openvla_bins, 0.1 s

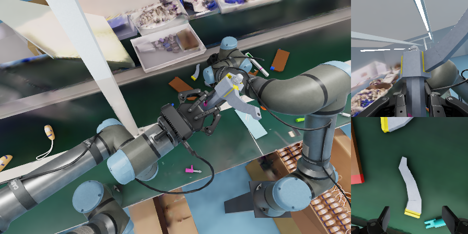R 263 -201 1193, 2 47 88, 77 -57 28, 88. L 115 -54 517, 80 -57 17, 59 79 -17, 32. Camera 1008, -2 -46 -89

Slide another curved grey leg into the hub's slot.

128 131 133 128 128 128 153 128 128 128 128 128 128 0
